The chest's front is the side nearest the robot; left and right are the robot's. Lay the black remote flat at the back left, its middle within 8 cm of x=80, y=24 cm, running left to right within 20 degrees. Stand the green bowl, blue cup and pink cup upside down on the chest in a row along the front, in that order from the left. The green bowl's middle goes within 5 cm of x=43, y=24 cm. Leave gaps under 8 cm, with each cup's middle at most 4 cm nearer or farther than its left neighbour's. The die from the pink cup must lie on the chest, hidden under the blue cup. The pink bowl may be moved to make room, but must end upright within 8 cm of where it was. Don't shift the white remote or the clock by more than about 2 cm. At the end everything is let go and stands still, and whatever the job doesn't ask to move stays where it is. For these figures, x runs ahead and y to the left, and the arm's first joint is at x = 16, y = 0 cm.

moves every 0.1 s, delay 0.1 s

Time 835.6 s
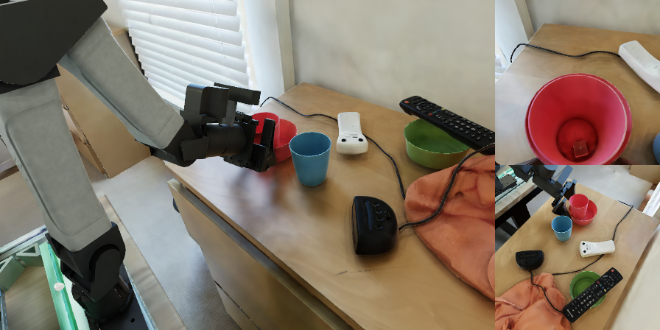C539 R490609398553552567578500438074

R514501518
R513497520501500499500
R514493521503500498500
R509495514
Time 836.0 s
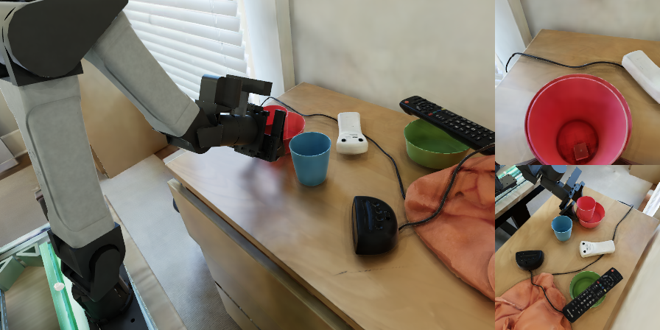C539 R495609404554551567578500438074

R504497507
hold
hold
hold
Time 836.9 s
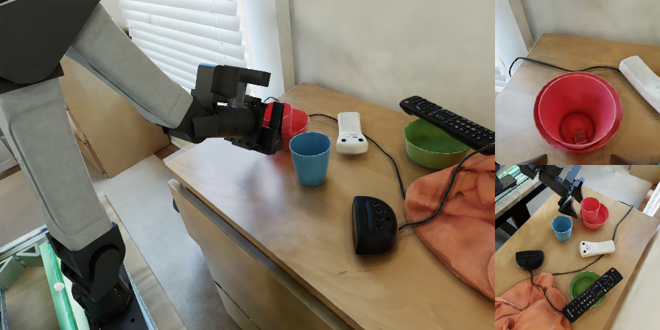C539 R493602402553553566578500438074

R498402488507500496472
R507422491502498499469
R513445495497495501490
R523488499497494507492
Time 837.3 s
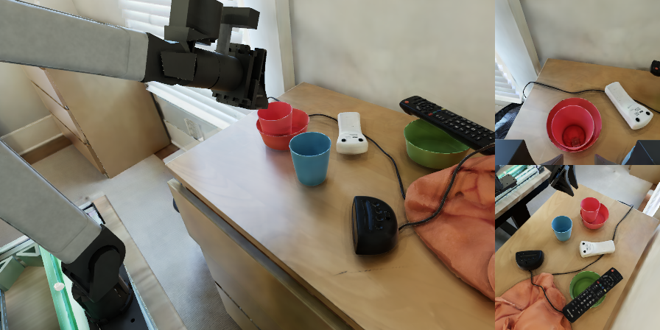C539 R493575398553553567578500438029

R529521500500493511507
R519544502498495513500
R505546507498495512500
R496523510500495507500
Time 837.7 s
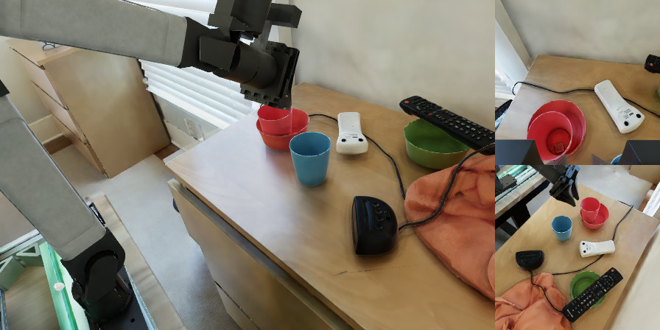C539 R504581396546559566578507438028

R494508506501497504500
R495500503
R496498502
R497498502
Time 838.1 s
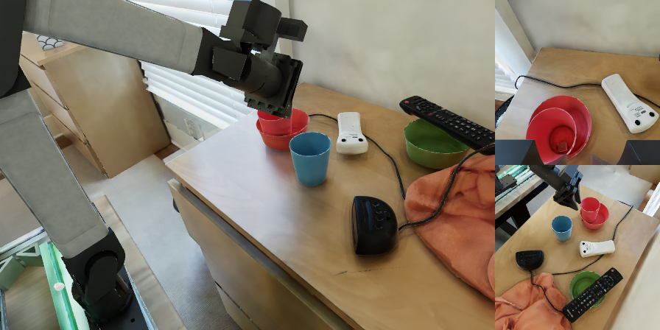C539 R503585398542561567580510441028

R497499502
R498499501
R498499501
R498499501
R498499501
R499499501
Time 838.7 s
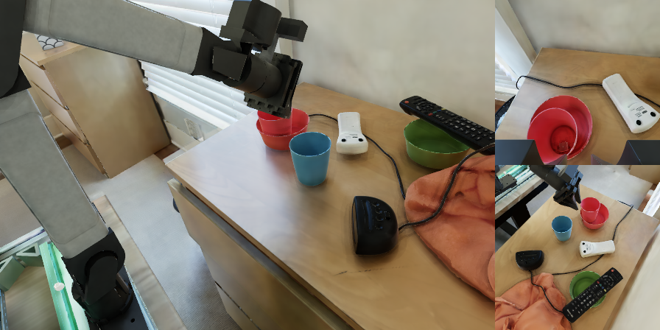C539 R503585398542561567580511441028

hold
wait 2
R503505506
R506511513499500499500
R511521521
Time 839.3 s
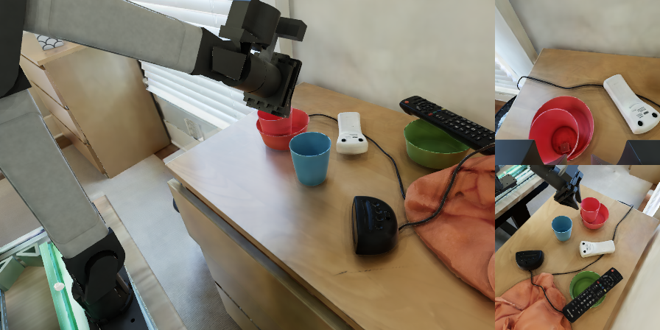C539 R503585399541560568580511441028

R514530524
R514529519
R513524514499502501500
R510512508
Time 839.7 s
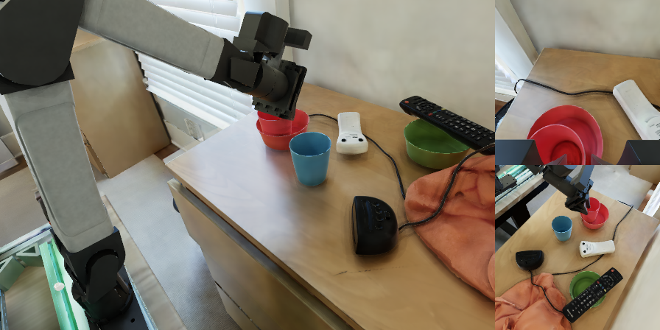C539 R506592407540561569581511443028

R508505504
R505503501499502499495
R505504500499502499495
R504505500499502500493
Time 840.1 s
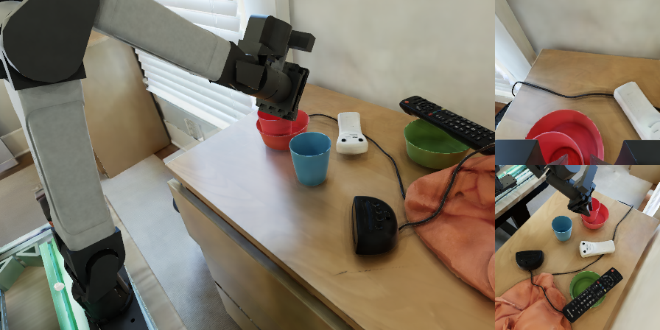C539 R507593409540560569581512443023

R504505499499502500493
R504505499499501500493
R503503499499501500495
R502501499499501500495
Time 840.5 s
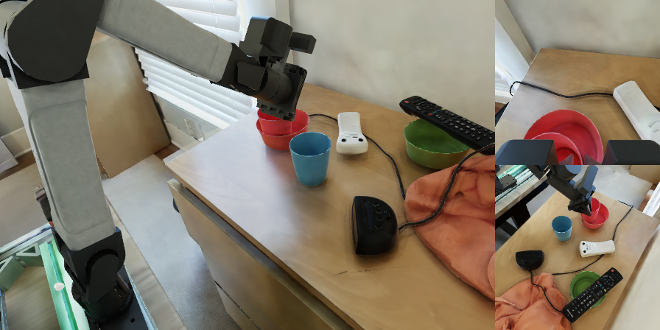C539 R508594409540561569581512442013

R502499499500501499495
hold
hold
R499483499500500500507
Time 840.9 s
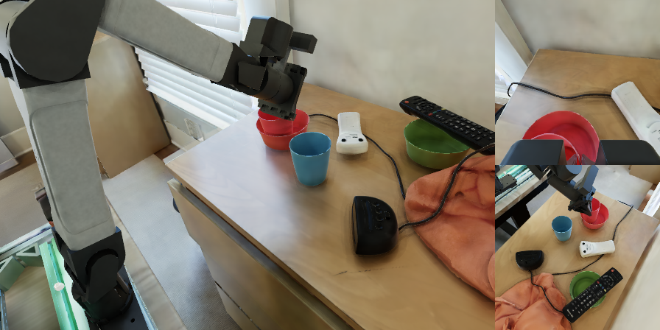C539 R508594409541561568580511441005

R499466499501499499500
R502451503
R506438508504499496500
R510441512505500495500
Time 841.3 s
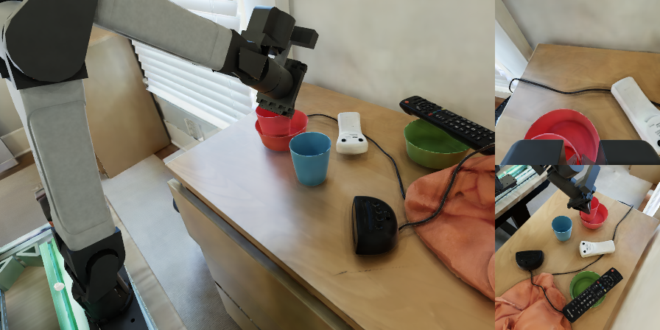C539 R508591408539565565580512441005

R511454513505500495500
R505472507503499497500
R501485502
R498492500
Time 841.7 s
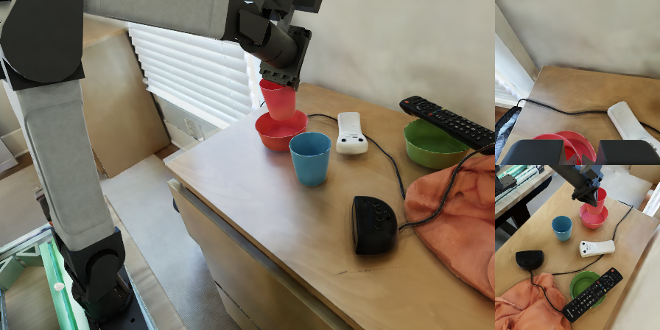C539 R511579412541562567580511441005

R498493500
R499493500
R499493500
R499493500
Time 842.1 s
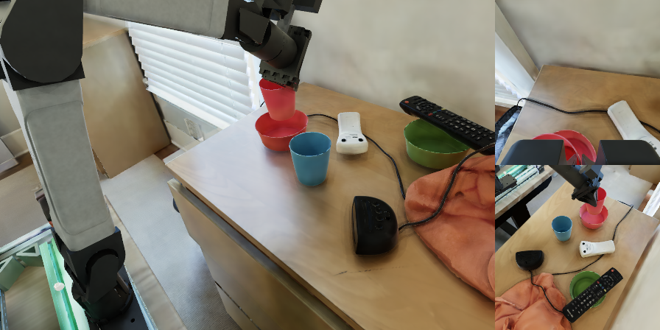C539 R511579412541562567580511441005

R500493500
R500493500
R500493500
R500494500
R499494500
R499495500
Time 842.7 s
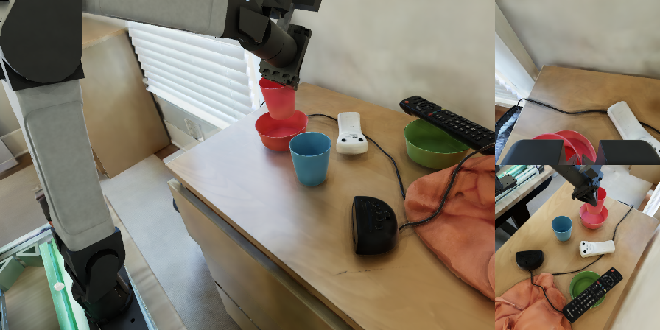C539 R511578412541562567580511441005

R499497500
hold
hold
hold
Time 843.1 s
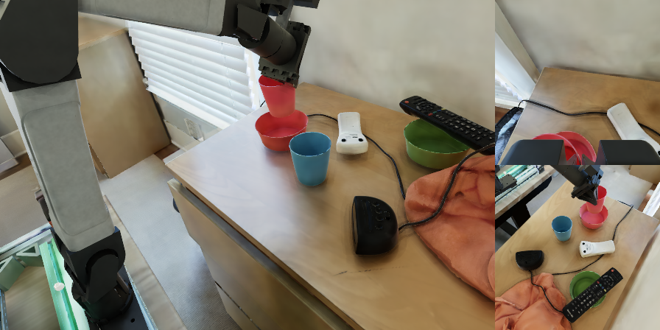C539 R511577412541561567580511441005

R497494498496499499500
R496488496493497497500
R492476493484494495500
R489467490476493493500
R489459487472491490500
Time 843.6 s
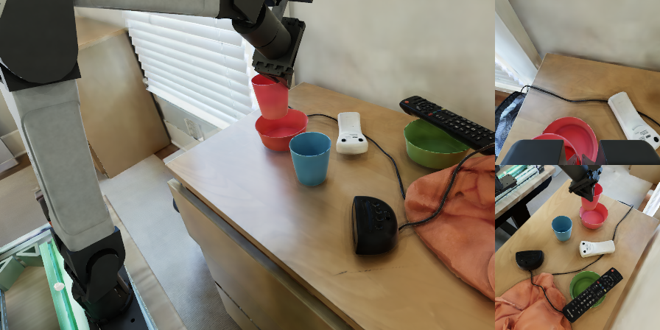C539 R506573408535572560583506444005

R492461485470491487500
R489495471466492487500
R484527458463494488500
R488558455457496490500
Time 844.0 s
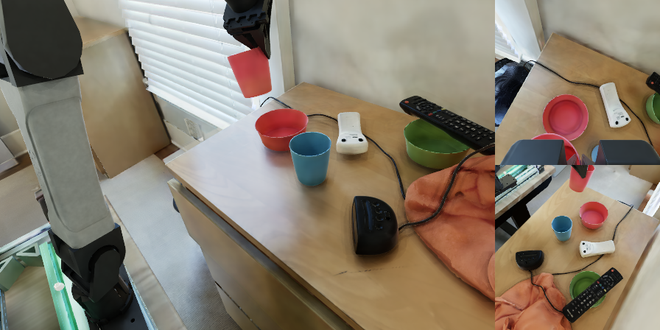C539 R498558402537583542588483456005

R493570456454497491500
R502566461456498489500
R504567462455498488500
R503565461455499488500
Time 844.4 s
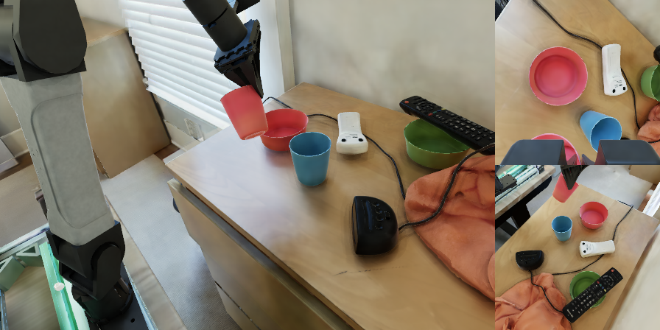C539 R494571393541590514588464470005

R503559462456499487500
R503554464460499487500
R502551466463499488500
R503545473472500490500
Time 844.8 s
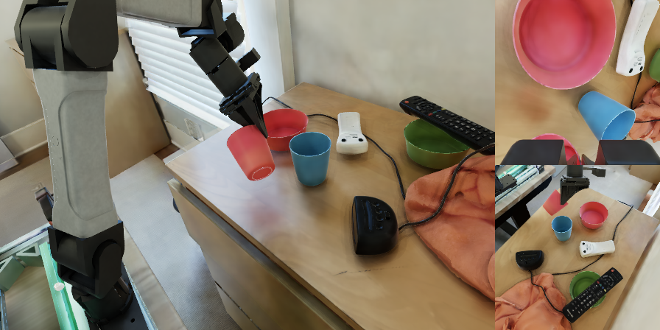C539 R493590383551583477584447493005

R503541481481500491500
R504524490490501493500
R503511495495501494500
R501507496497501496500
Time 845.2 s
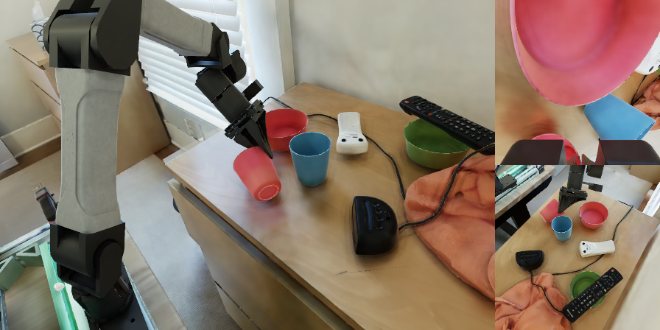C539 R495598380556575465580441502005

R500508496497501497500
R499508495496500498500
R499509495496500498500
R499509495496500499500
R499509495496500499500
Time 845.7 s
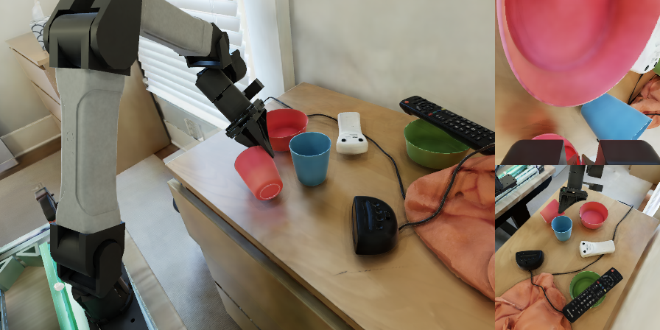C539 R495598380558574466579439501005

R498509494496500499500
R498509494496500500500
R498508495496500501500
R499506497
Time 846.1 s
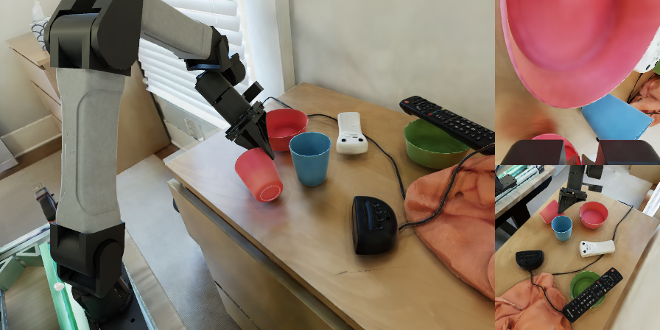C539 R495599379559573464578438502005

R499502498
hold
hold
hold
R500500500500500500524
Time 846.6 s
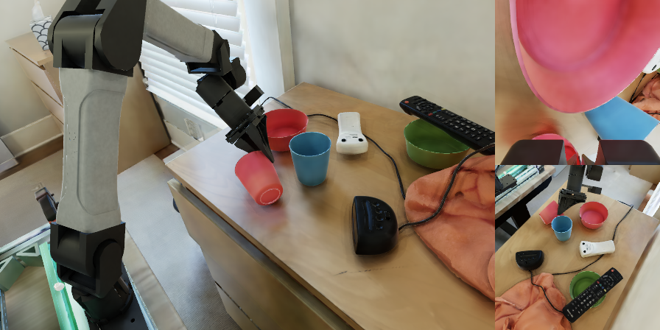C539 R495600379558572463579438503005

R500500500500500500524
R500500500500500500514
hold
hold
